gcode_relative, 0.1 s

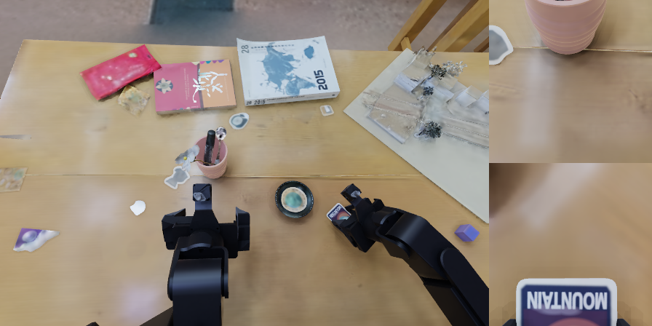R 381 -160 13, 34 28 -90, 64 -77 0, 48. L 380 152 130, 64 0 -77, 0 -100 0, 99. Camera 303 104 617, 35 -4 -94, -4 -100 3

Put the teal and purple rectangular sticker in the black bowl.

T1 G91 G1 X0.9 Y0.1 Z0.9 A0.0 B0.0 C-0.3 S42.5
T2 G91 G1 X0.0 Y0.0 Z0.0 A0.0 B0.0 C0.0 S100.0
